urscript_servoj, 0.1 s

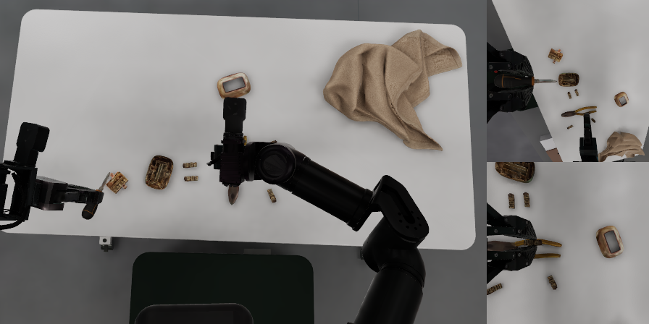R joints -56 -29 73 -94 -128 26 -79, 447 -34 50, 26 3 -97, -2 -100 -3, 11. L joints -95 86 -96 -115 134 65 23, 323 253 188, 10 -46 -88, -24 -87 43, 18. Camera 180 -61 1291, 20 0 -98, 2 -100 0
servoj([-0.9804, -0.5037, 1.2814, -1.6469, -2.2367, 0.4461, -1.3738]) # right
rq_move(225) # right
servoj([-1.6608, 1.5070, -1.6724, -2.0118, 2.3366, 1.1380, 0.4036]) # left
rq_move(206) # left

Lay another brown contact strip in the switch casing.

servoj([-0.9959, -0.4384, 1.3228, -1.6373, -2.2416, 0.3912, -1.3893]) # right
rq_move(255) # right
servoj([-1.6654, 1.4982, -1.6707, -2.0181, 2.3506, 1.1389, 0.4365]) # left
rq_move(255) # left
